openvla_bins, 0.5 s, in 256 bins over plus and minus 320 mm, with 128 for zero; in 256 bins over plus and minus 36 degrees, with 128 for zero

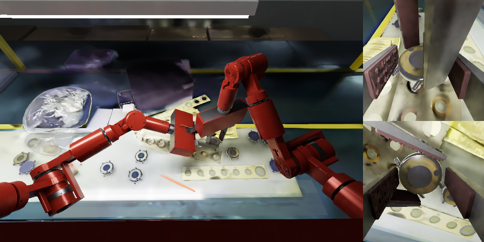R 126 73 655, -1 64 77, 90 -33 28, 52. L 121 73 656, 90 26 34, 1 77 -63, 48. Base. Head 0 50. Camera 617, 0 -64 -77

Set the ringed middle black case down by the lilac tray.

129 120 119 129 128 128 140 128 128 128 128 129 128 112 128 128 128 128 128
